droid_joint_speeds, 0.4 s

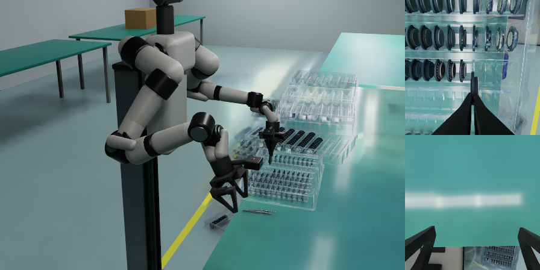R joints 21 36 33 -140 65 89 19, 411 -331 229, 46 1 -89, 1 -100 0, 89. L joints 41 51 32 -130 -26 3 -83, 335 332 105, 5 -24 -97, -100 -8 -3, 3. Torso joints 709. Base. Camera 745 -1402 830, -36 87 -34, 92 38 0

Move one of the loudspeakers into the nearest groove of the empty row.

[0.00, 0.00, 0.00, 0.00, 0.00, 0.00, 0.00, 0.00, 0.37, 0.07, 0.47, 0.04, 0.24, -0.28, 0.00, 1.00, 0.000, 0.000, 0.000, 0.000]
